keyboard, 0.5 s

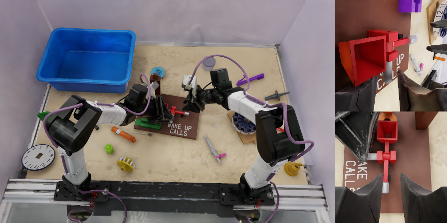R 83 862 494, -84 52 17, 19 -2 98, 25. L 21 912 458, 77 56 29, 61 -78 -12, 29. Camera 963, 1 88 47, 100 -2 0

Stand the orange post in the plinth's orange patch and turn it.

L> a19 r11 s16 q1
